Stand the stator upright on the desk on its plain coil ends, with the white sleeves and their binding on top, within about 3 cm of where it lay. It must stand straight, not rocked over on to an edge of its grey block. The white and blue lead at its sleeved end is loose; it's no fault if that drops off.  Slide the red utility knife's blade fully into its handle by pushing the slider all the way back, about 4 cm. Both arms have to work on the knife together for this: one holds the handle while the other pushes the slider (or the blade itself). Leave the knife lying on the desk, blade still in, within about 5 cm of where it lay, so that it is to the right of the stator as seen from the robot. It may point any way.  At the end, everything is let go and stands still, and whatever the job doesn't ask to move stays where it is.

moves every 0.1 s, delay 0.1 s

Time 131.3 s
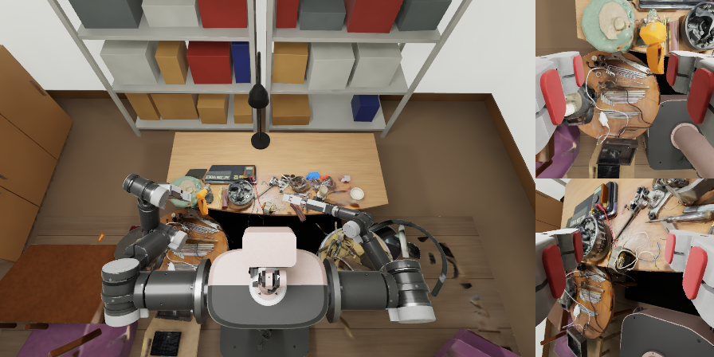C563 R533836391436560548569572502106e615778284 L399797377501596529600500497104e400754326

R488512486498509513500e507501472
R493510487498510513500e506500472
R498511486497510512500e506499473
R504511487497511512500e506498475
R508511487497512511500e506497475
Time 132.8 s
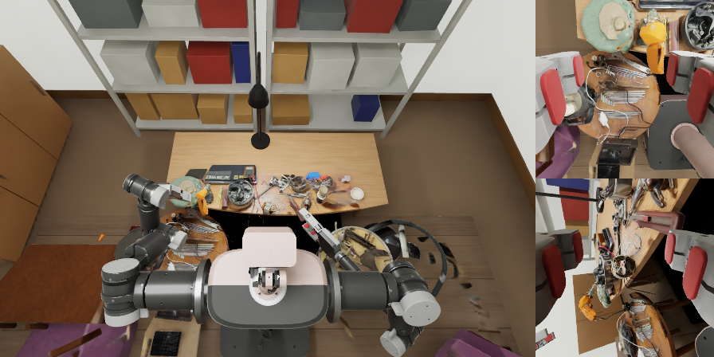C563 R552850372452538579519593468106e624772251 L399797377501596529600500497105e400754326

R516506490499506502500e502496492
R512505491499504501500e501497493
R509503494499503501500e501498495
R505503496e500499498
R502502499e500500499
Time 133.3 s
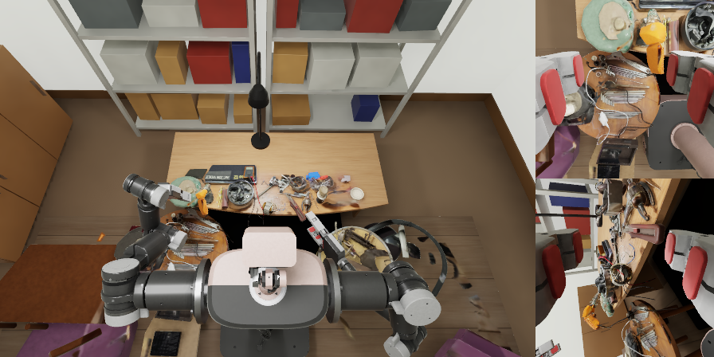C563 R557852369456537582515593466106e624771248 L399797377501596529600500497105e400754326

hold
hold
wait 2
R499504502500501500477
R498509504500501500477
R498512505500500500478
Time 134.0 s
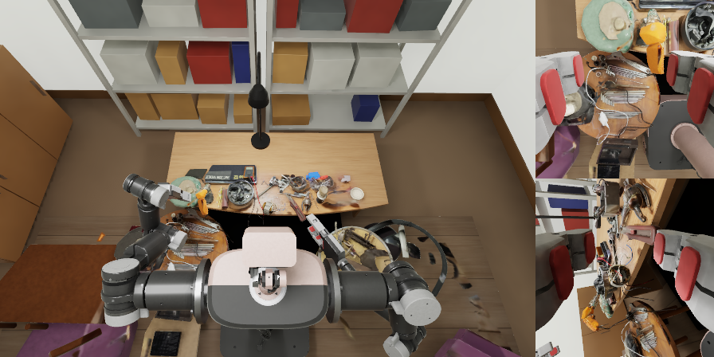C563 R558854370457538582515593465083e624772249 L399797377501596529600500497105e400754326

R497512506500500500475
R497512506
R497513506
R497511505
R497510506500499500492
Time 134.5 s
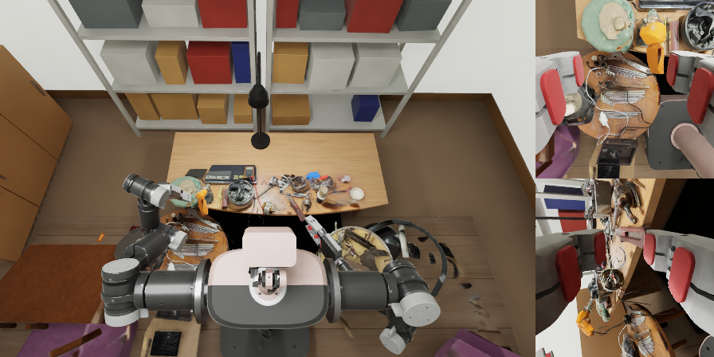C563 R557860372457538582515593465058e622775256 L399797377501596529600500497105e400754326

R497511507500500500489
R497512508
R496511507
R496510507
R497509506
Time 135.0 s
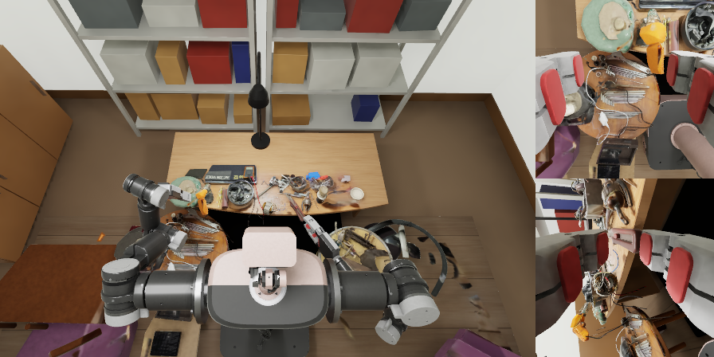C563 R555867376458538582515593465041e620777264 L399797377501596529600500497105e400754326

R497508505500499500505
R497507506
R497506506
R497505505500500500505
R497504505
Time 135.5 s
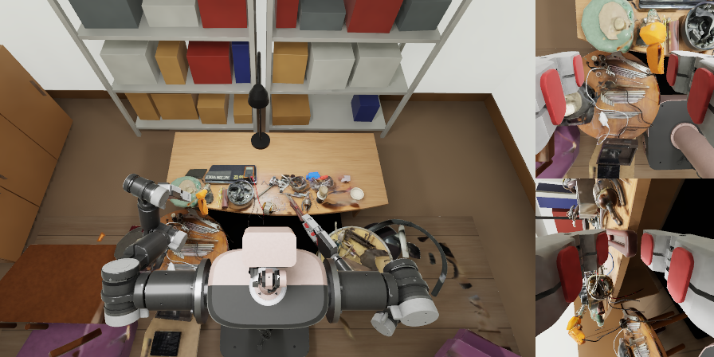C563 R554870378457538582515592465043e617779270 L399797377501596529600500497105e400754326

R498504505
R498504504500500500505
R498503504
R498502503
R498502503
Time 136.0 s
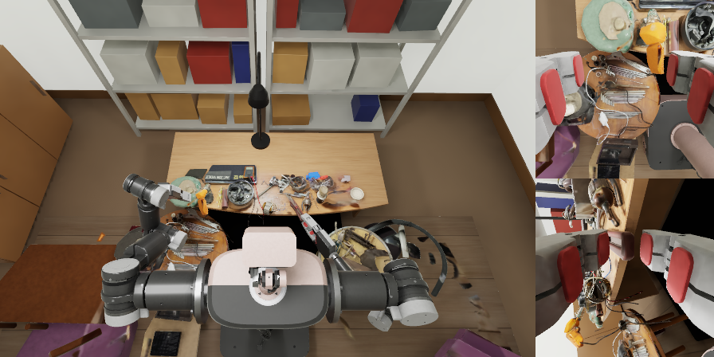C563 R553872380457538582515592465046e615779273 L399797377501596529600500497105e400754326

R498503503
R499502503
R499502502
hold
R499501501
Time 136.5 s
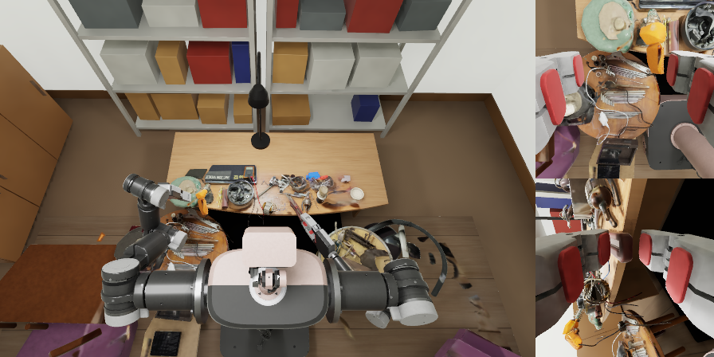C563 R553873381457538582515592465046e613780276 L399797377501596529600500497105e400754326

R499501502
R498501502
R498501502
R499501502
R499500502
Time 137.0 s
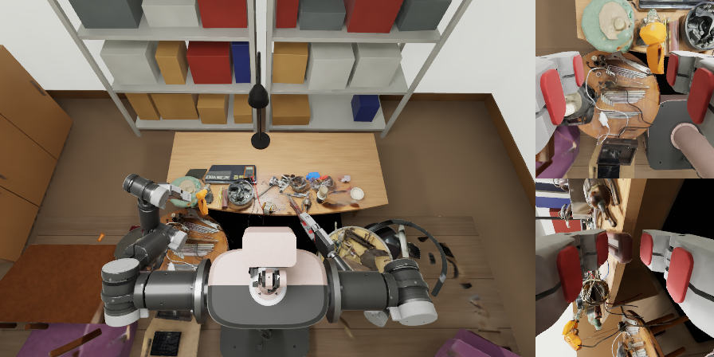C563 R552874382457538582515592465041e612780277 L399797377501596529600500497105e400754326

R499500502500500500505
R499501503
R499501503
R498501502500500500505
R499501501500500500472
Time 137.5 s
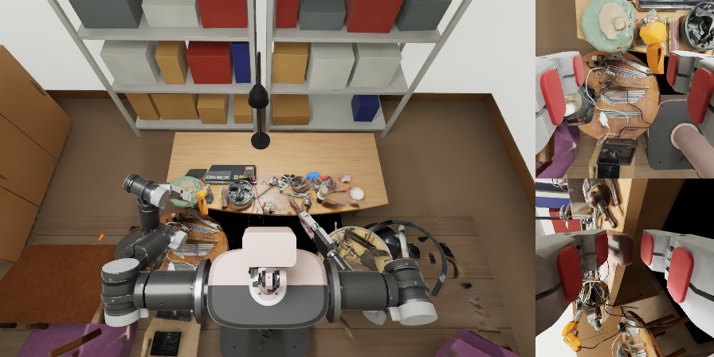C563 R552874383457538582515592465043e611780278 L399797377501596529600500497105e400754326

R499500500500500500475
R500500500500500500505
hold
hold
hold
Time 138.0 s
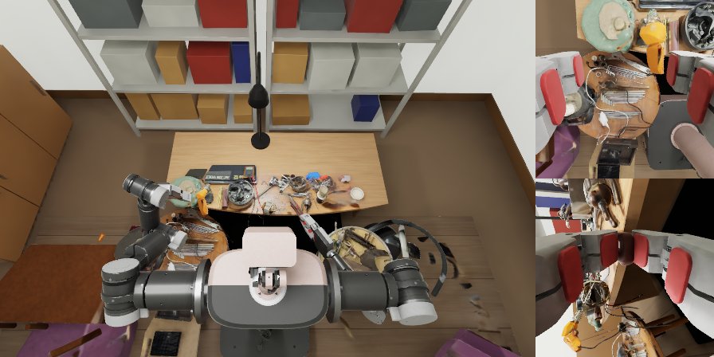C563 R551874384457538582515593465019e611780279 L399797377501596529600500497105e400754326

hold
hold
hold
hold
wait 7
R500495500
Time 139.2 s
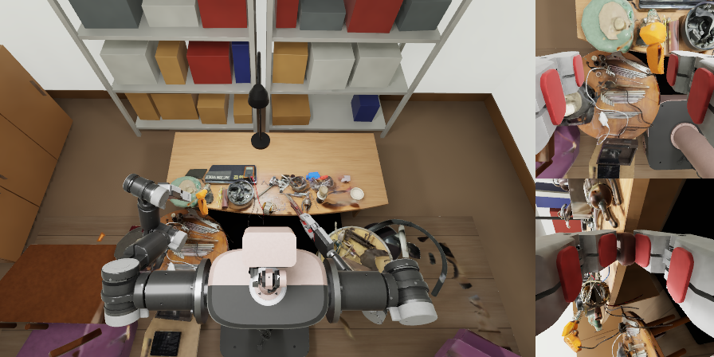C563 R551874384457538582515593465018e611780277 L399797377501596529600500497105e400754326

R500489500
R500486499
R500486499501500499500
R500486500
R500486500501499499500
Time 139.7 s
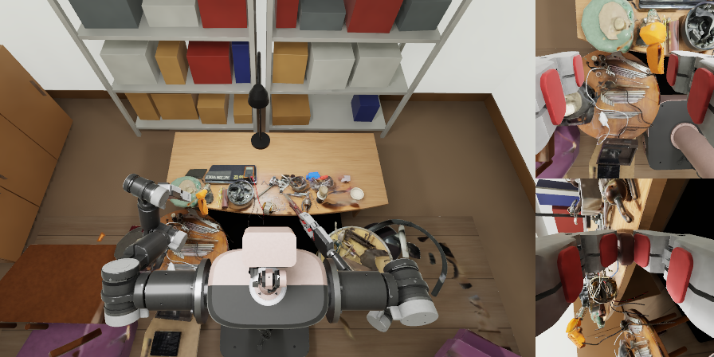C563 R550867383456537582516593466018e615779271 L399797377501596529600500497105e400754326

R500489500
R499489499502498499500
R498487499503497498500
R497487499503497497500
R497486499503498497500
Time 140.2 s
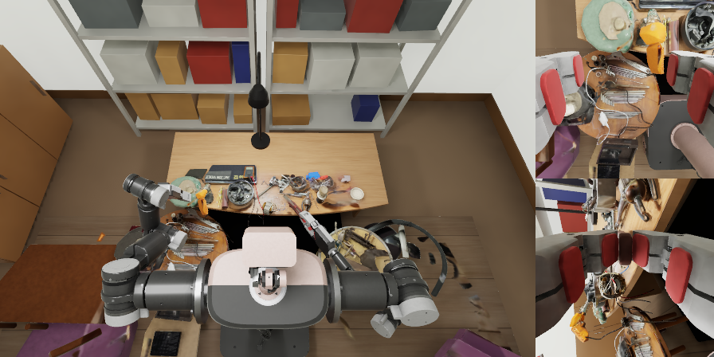C563 R549861383454536581520593470018e618778266 L399797377501596529600500497105e400754326

R497486499503498498500
R499492500
R498492500502497497500
R496489499504496496500
R495487499505496496500
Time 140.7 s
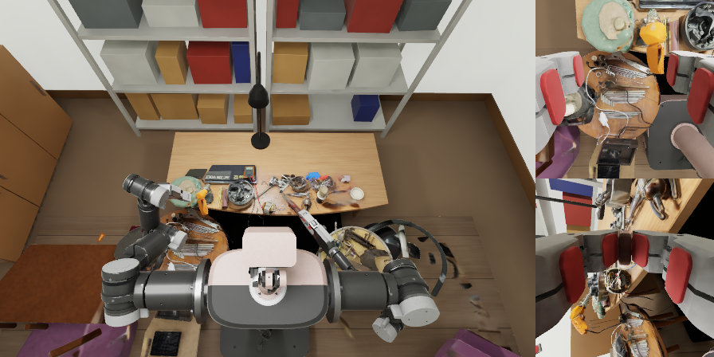C563 R548855383452534581526594476018e620777263 L399797377501596529600500497105e400754326

R494488498505495495500
R497490499503496497500
R497490499503497497500
R495488499504496496500
R494487499505495496500
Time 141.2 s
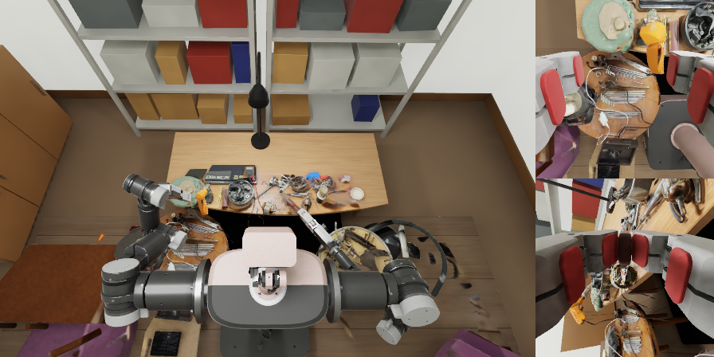C563 R545849382448531579534593485018e622776262 L399797377501596529600500497105e400754326

R496487500505495496500
R497491499503497497500
R497490499504497496500
R496488499505496496500
R495487499505495496500
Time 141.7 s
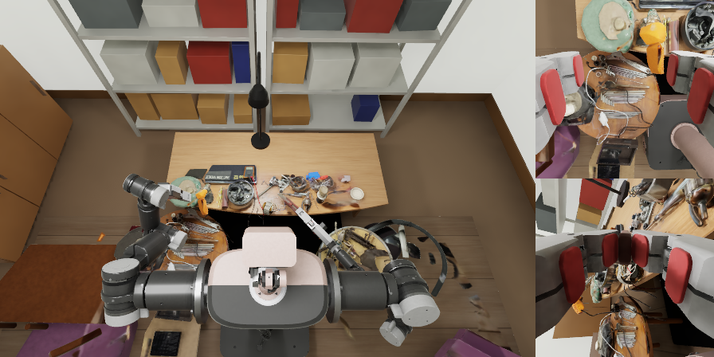C563 R543843382445528578541591496018e624775261 L399797377501596529600500497105e400754326

R495487499504495495500
R496490499503497496500
R496490499504497497500
R496488499504496496500
R495487499504495496500
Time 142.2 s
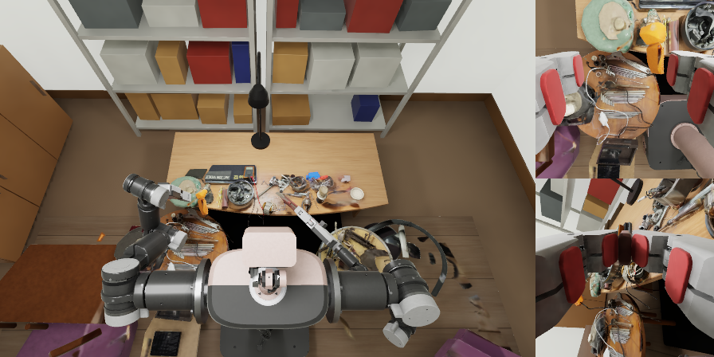C563 R540837381441527576548588506018e627774260 L399797377501596529600500497105e400754326

R495487499505495496500
R497491499504496497500
R496490499504496497500e500499497
R495488499504496496500e499499496
R495488499505496495500
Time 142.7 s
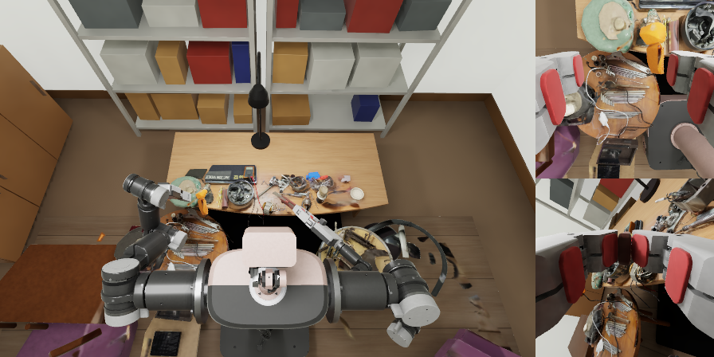C563 R538831380436525573553583517018e630773261 L399797377501596529600500497105e400754326

R497491500503497497500
R498494499502498498500
R498493499502498498500
R498496500
hold
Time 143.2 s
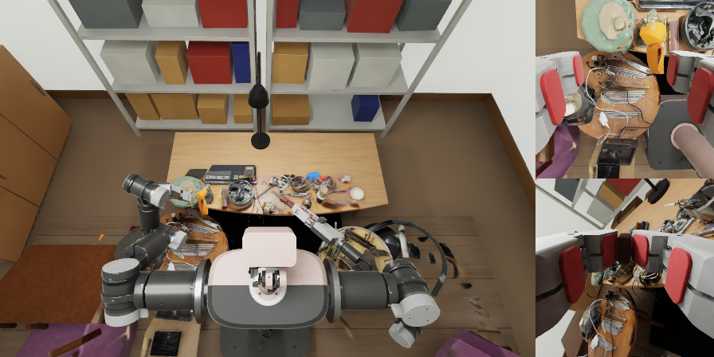C563 R537827380434525571555581522018e631772261 L399797377501596529600500497105e400754326

hold
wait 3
L501500502500501500500e500500500
L505502507501504501500e500502499
L511504513502509502500e501504497
L517506518503514502500e501505496
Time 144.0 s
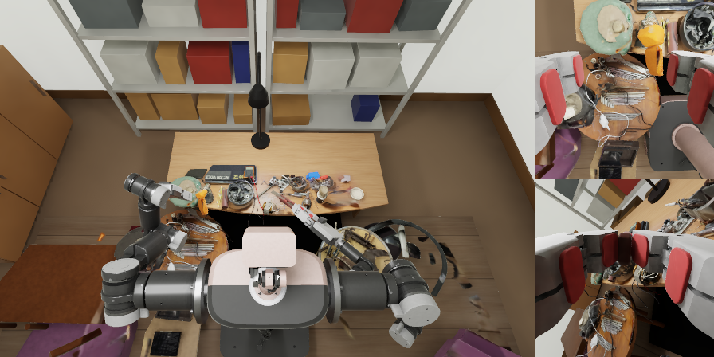C563 R537827380434525571555581522018e631772261 L401798380502595531600501491105e400755325

L523508524505517503500e501507495
L528511527506520504500e502508494
L534514529506523504500e502508493
L540516530507526505500e502508493
L546517529508528506500e503509492
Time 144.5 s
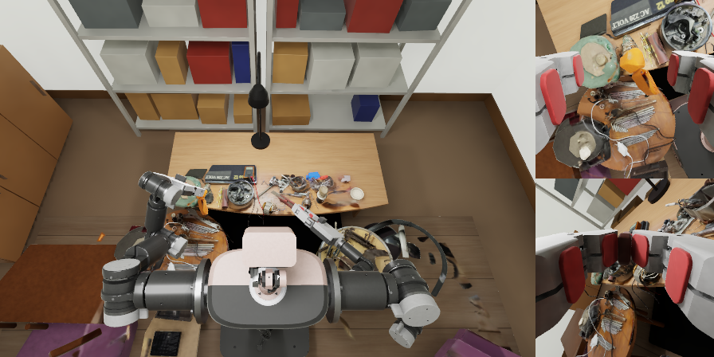C563 R537827380434525571555581522018e631772261 L417803396509591540587512453105e401759322

L551519527509529506500e503510491
L555521524510530505500e503510490
L559522519510531506500e503510490
L562523515511531506500e503510490
L564523510512531505500e503511488
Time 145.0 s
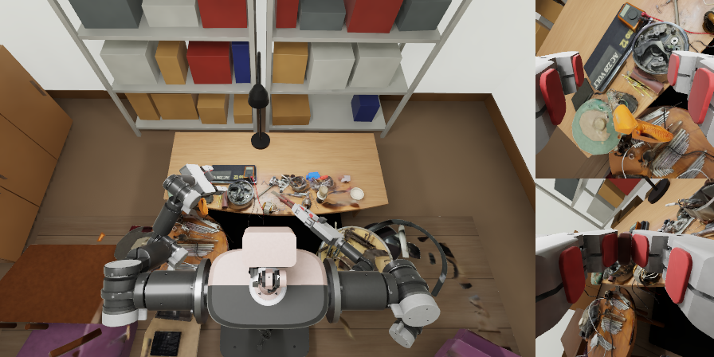C563 R537827380434525571555581522018e631772261 L447813409525584547546533417106e402764317

L564522504513530505500e504511488
L564521500514529504500e504510488
L563520494514528504500e503509488
L559518490513526503500e503508490
L554515486512523502500e504507490
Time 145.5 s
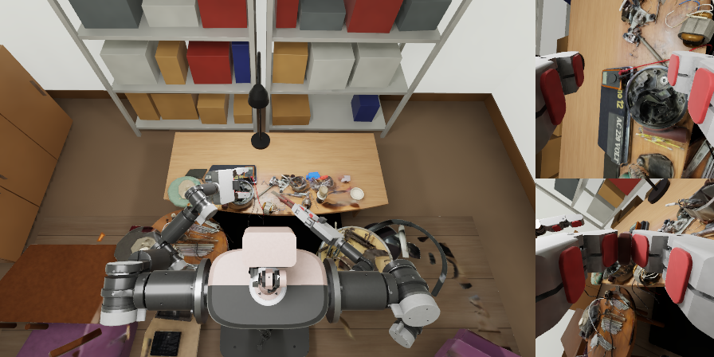C563 R537827380434525571555581522018e631772261 L481823409545574549495557418106e404769311

L549513484512520502500e503507490
L544511484512518502500e502506491
L536509484510515501500e502505492
L528506486507512500500e502504494
L520504489505508500500e502502496
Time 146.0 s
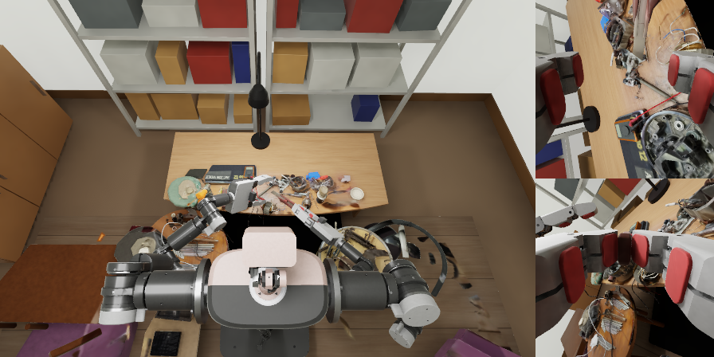C563 R537827380434525571555581522018e631772261 L503828402559566547471571436106e405771307

L511502494503504500500e501502497
L504502498e500501499
hold
hold
hold
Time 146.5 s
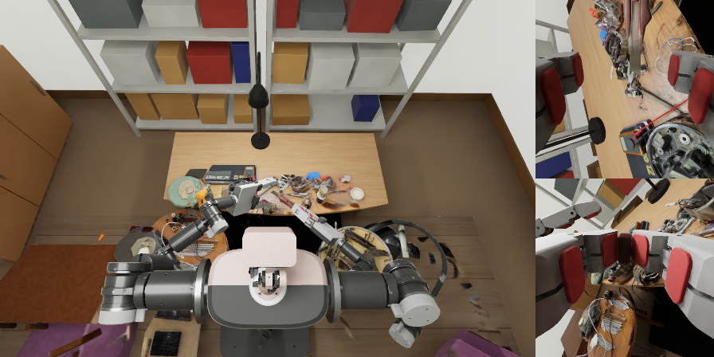C563 R537827380434525571555581522018e631772261 L506829400561565546468573439106e406772306

hold
L499503503500500499460
L498506506500500499460
L496509508500499499460
L496510509501499499460
L496509509501499498496
L496510510500499498486
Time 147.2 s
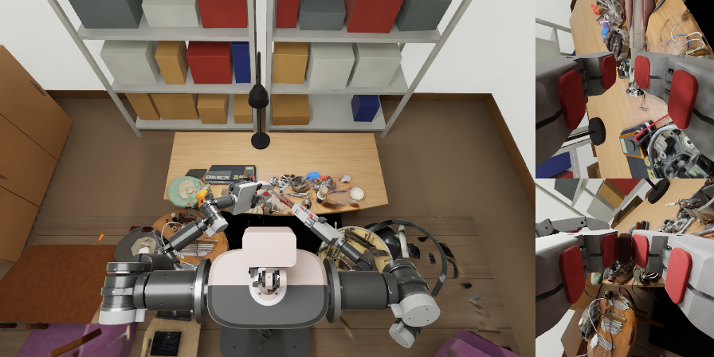C563 R537827380434525571555581522018e631772261 L505832404563562547471574440009e405771307

L496511510500500499506
L496510510500500499505
L496509510500499498500
L496509510
L496510509500499499500
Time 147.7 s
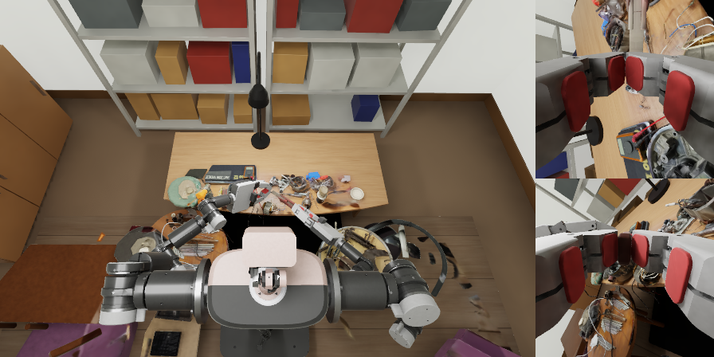C563 R537827380434525571555581522018e631772261 L504838409564560547474575439010e404770309

L498510509
L500511509500499498500
L501509508
L505508503
L511506500
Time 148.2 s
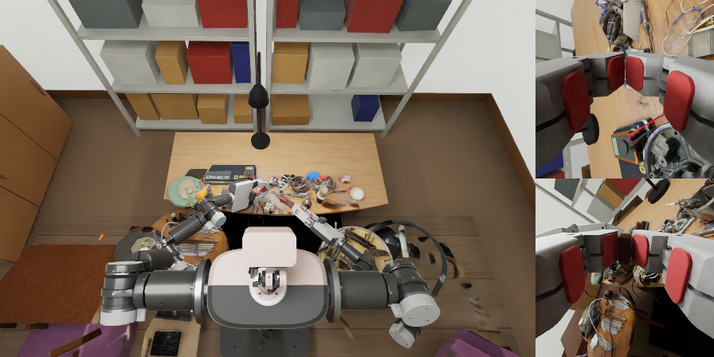C563 R537827380434525571555581522018e631772261 L503843412564559548476576439010e406768312

L510505499
L509500496
L509496492
L509496491
L509496491
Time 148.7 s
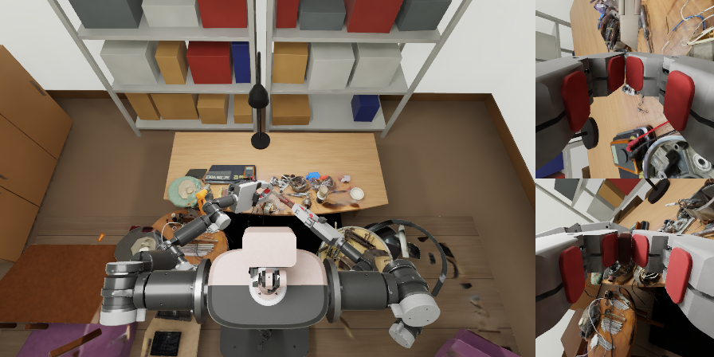C563 R537827380434525571555581522018e631772261 L507844410564559549476576440010e410769310

L509495490
L509495491
L509495492
L508496492
L501493495
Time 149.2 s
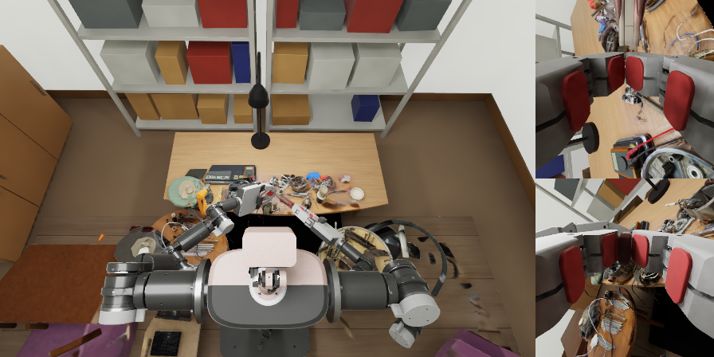C563 R537827380434525571555581522018e631772261 L512841406564560549476576439010e412771306

L494490499
L495493500
L497493497
L499490494
L499489494
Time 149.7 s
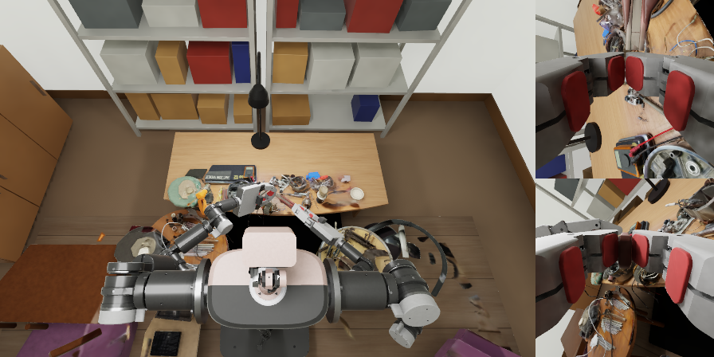C563 R537827380434525571555581522018e631772261 L511836404564559549476576439010e411772304

L500493496
R497501503 L503496496
R495503505 L505497494
R494503507 L506497493
R495502505 L504497495
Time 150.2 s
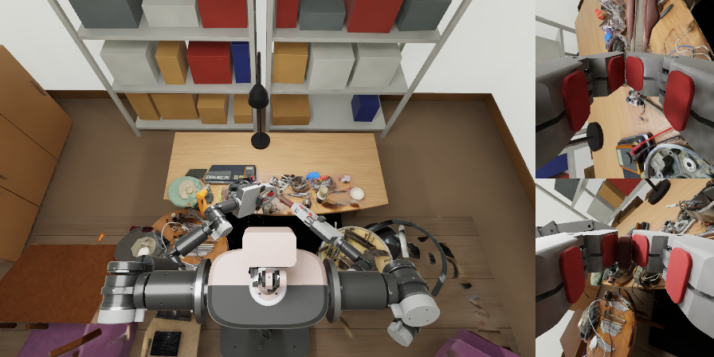C563 R535828382434525571555580523018e629773262 L512834402564559549476576439010e411773302

R496501505 L503497497
R496502504 L503498497
R496502504 L503498497
R496502504 L503498497
R497502504 L503499497
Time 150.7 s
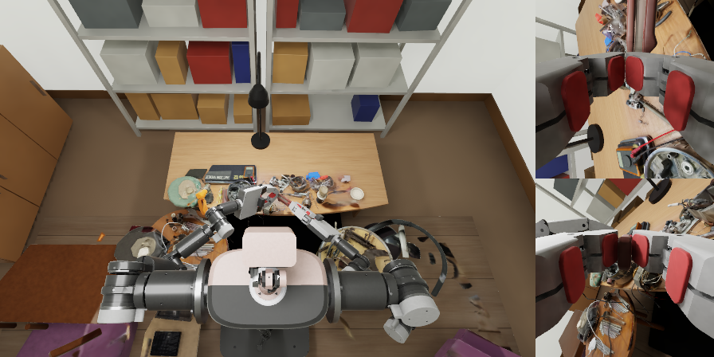C563 R533829384434525571555580523018e627774264 L513833400564559549476576439010e412774300

R497501504 L502499498
R497501503 L501499498
R498501503 L502499498
R498501503 L502499498
R498501502 L501499499
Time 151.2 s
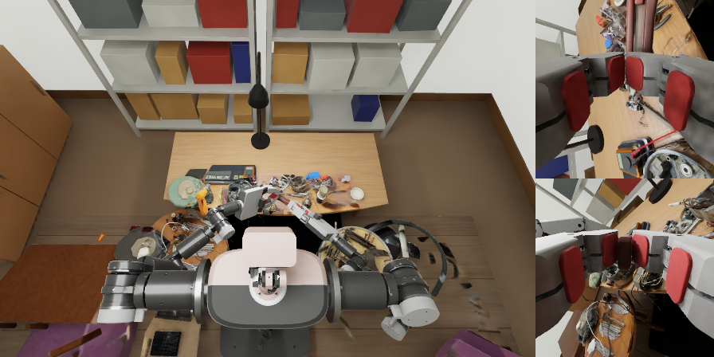C563 R532830386434525571555580523018e626775266 L514832399564559549476576439010e413774300

R498501502 L501499499
R499501502 L501499499
R499501502 L501500499
R498501501 L501500499
R498500501 L501499499
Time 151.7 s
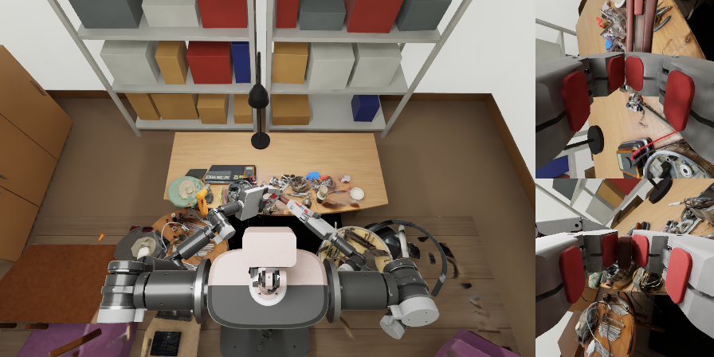C563 R531830387434525571555580523018e625776267 L515832399564559549476576439010e413774299

R498501502 L501499499e496500502
R499501502 L501500499e496500502
R499501502 L501500499
R498501502
R498500502 L501499499
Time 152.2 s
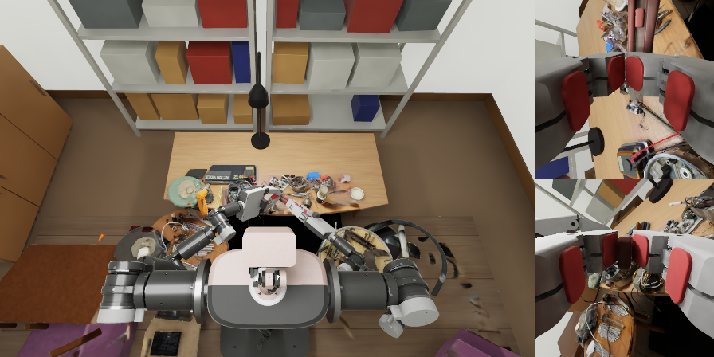C563 R530831388434525571555580523018e624776268 L516831398565559548476576439010e413774300

R499500501
hold
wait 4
L503501499
L505502498
L508503497501500501500
